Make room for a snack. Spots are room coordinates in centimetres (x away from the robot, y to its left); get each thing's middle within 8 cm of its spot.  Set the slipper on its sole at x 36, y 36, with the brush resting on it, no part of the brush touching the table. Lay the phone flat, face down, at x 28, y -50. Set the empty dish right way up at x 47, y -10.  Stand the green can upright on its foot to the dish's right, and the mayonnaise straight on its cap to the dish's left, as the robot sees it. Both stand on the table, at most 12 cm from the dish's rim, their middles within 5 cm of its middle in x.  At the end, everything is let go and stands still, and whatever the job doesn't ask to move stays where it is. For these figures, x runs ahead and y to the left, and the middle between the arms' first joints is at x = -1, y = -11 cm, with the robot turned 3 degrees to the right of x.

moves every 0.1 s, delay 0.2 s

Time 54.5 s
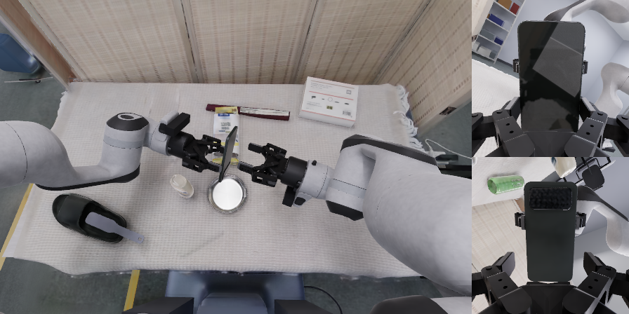C566 R501654321407500537468451419085e549553233 L492661319593500463468450419072e397581262

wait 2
R496499502
R492499503
R485499506
R479499510
R476500512
R477502513
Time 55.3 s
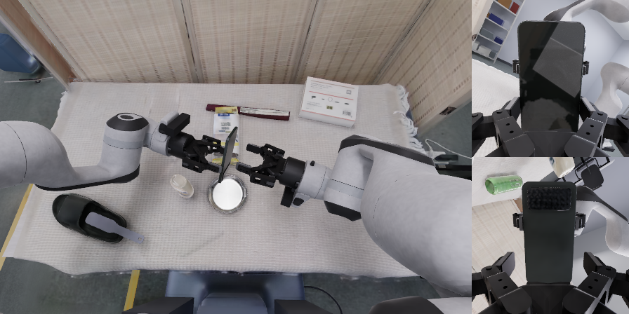C566 R498653320407499536469450419085e549553233 L491661319593500463468450419072e397580261

R482504513
R486505512
R492505511
R495504510
R497504509
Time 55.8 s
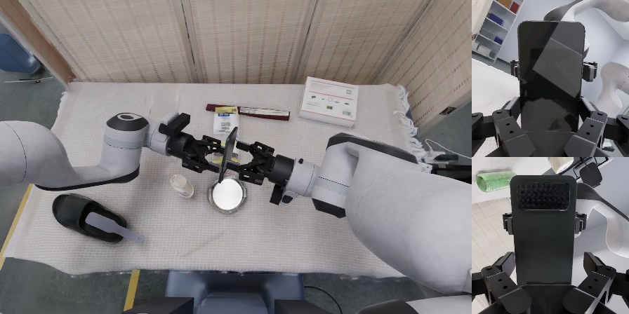C566 R492652322407498536470451418085e547553233 L491661319593500463468450419072e397580261

R497503508
R497503508
R497503508
R497502507
R498502504
R500502502
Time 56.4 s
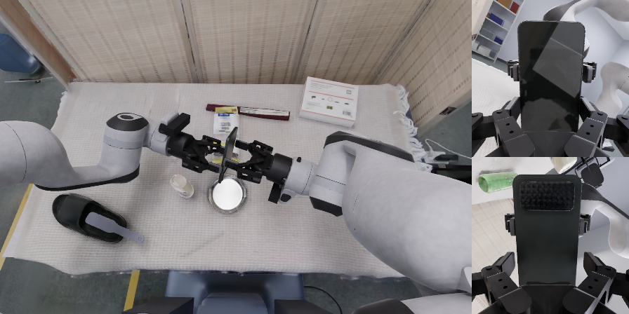C566 R491653323407500536469451419085e546554234 L491661319593500463468450419072e397580261

hold
R502500500
R502499500
R502499500
R502499500
